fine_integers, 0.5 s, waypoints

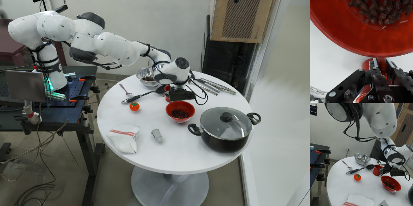R 684 -6 41, -5 37 -93, -99 -14 -1, 13. Camera 562 -1166 924, 1 79 -62, 100 -1 0
68407,-630,4119,-21597,18720,4107,1345

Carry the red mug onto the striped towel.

64672,-3649,14036,-24222,22155,-1841,0
